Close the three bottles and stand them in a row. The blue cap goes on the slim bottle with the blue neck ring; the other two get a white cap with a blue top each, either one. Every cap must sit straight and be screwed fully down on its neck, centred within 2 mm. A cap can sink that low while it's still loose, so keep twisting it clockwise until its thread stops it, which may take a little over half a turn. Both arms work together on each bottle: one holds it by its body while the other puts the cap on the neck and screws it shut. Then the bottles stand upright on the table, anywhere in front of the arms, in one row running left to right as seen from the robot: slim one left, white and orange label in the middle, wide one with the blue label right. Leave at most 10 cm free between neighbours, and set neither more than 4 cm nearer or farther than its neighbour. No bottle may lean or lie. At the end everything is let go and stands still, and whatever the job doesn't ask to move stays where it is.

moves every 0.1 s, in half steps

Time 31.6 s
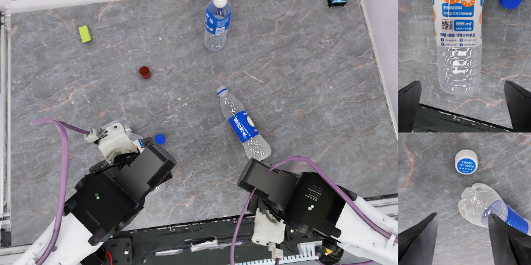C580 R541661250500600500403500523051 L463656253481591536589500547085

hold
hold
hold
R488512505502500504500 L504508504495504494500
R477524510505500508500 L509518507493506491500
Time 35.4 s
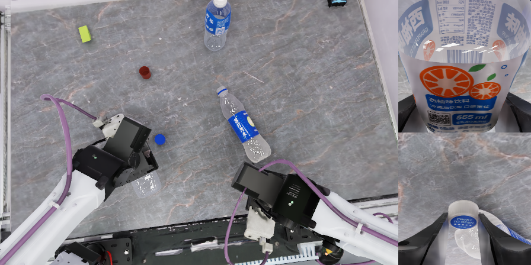C580 R538670250496600501403496525029 L459673259496597525592494538053

R384342484495510551500 L546360612628560515490
R378344481491510557490 L546372610635556524490
R394342504487506561490 L541390601624544537490
R406336527486504566490 L539392595618534542490
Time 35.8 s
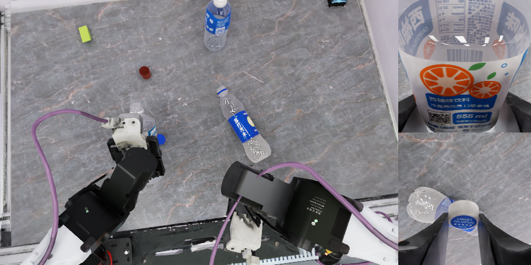C580 R520649251470595500408471528029 L465661269504569572600494501053

R436332564486504570504 L538388589608524544490
R456332592486502572500 L535384581602518543490
R478342610488500567490 L533384573592510544490
R486350616490496565490 L532390565582506545490
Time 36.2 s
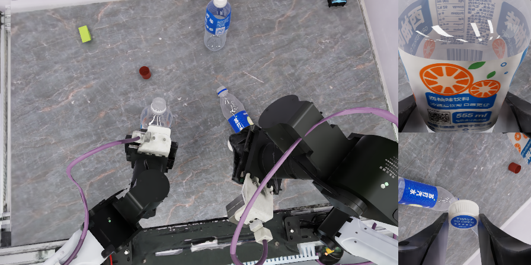C580 R516626269443582502425447540029 L470653279504537593597523487053

R490370611493494553490 L531394557577502547490
R489380605496494545504 L531390553573502548490
R477410576501490532500 L531390553569500554490
R466436551504490522490 L533390553568500558490
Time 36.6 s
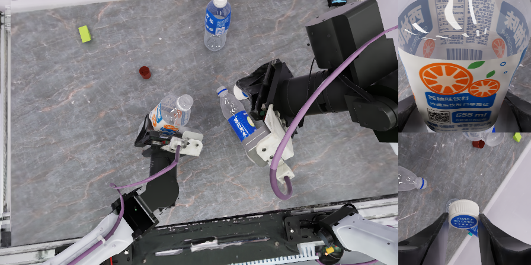C580 R516613288430571504437436544029 L475647288502513599583556492053

R467466517503490516490 L537396551559500551490
R472476501503492512490 L545394550554500541490
R477474494503492512504 L542396542544500520490
R479472494505492512500 L535410533535500505490
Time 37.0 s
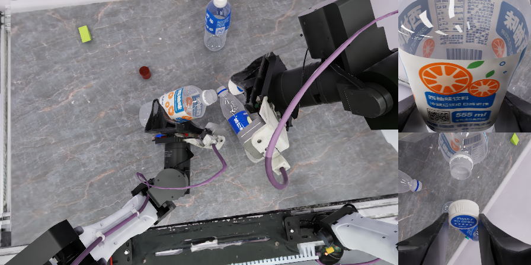C580 R514613290429571502437436544029 L480642295501497600564577502053

R482472498505494512490 L524430518524502496490
R484472497505494512490 L519444508519502490490
R484472497505494512490 L514454505515504489490
R484472497505494512504 L514458505515504487490
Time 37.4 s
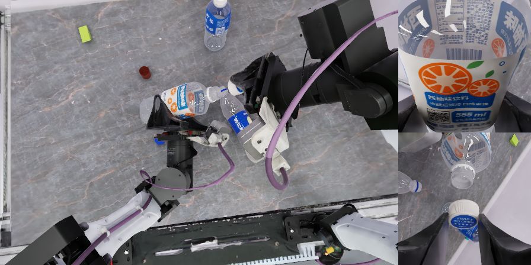C580 R514613290429571502437436544029 L480639296501493600561579505053

R484472499505494512500 L516458505513504485490
R486474501505496510490 L516460505513504485490
R490480501505496508490 L514464505511504487490
R496490500 L510474501509504491490
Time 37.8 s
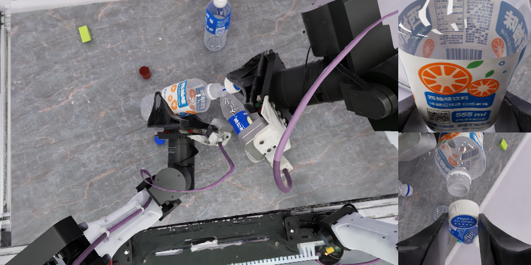C580 R512609289426567501439432542029 L481635297501489599565576508053

R500500500500500500504 L508486499506504495490
L506494497
R502502502502500500490 L504498498
hold
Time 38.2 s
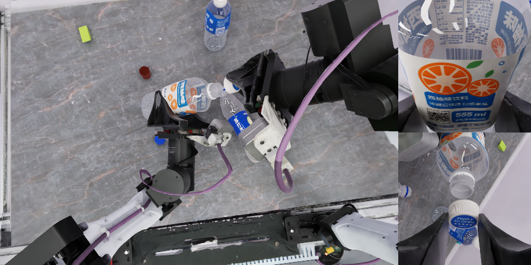C580 R512609289425567501440432541029 L482634297502487599566574509053

hold
R502502500500500498504
R504504500
R504504500500502498490
